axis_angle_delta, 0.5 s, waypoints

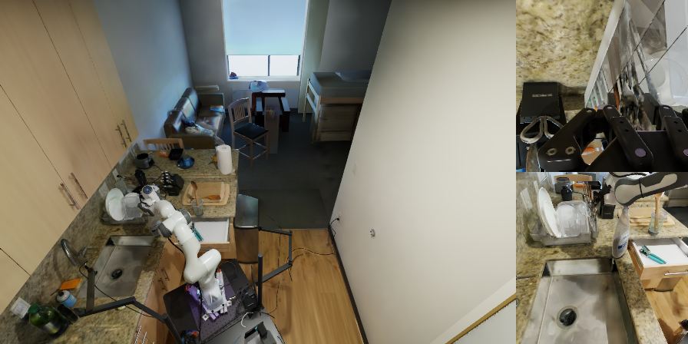R 895 169 366, 65 5 -76, 20 95 23, 40. Camera -889 127 1827, 68 -41 -61, -51 -86 0

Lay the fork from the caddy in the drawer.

position: 1.1 0.0 -1.0; rotation: 0.00 -0.85 -0.52 0.6; gripper: 4.0
